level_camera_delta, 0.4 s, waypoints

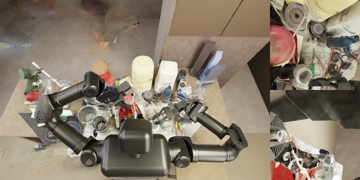R 136 1018 315, -81 47 -35, -40 0 92, 24. L -50 901 417, 48 85 21, 40 1 -92, 77. Camera 1229, 0 87 49, 100 0 0

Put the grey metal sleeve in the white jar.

R500541500500500500487 L500500500500500500483
